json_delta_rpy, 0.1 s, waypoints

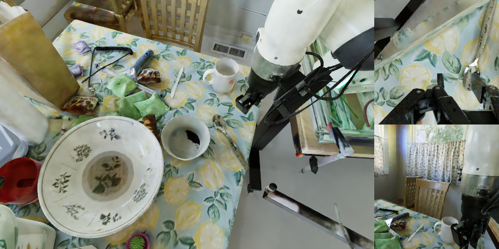R 334 217 133, -3 -2 -100, 74 67 -3, 42. Camera 498 535 621, 2 -45 -89, -100 -7 1

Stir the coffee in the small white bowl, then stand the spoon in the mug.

{"arm": {"position": {"x": 10.5, "y": 39.3, "z": -21.7}, "rotation": {"roll": 0.4, "pitch": -0.5, "yaw": -5.4}}}
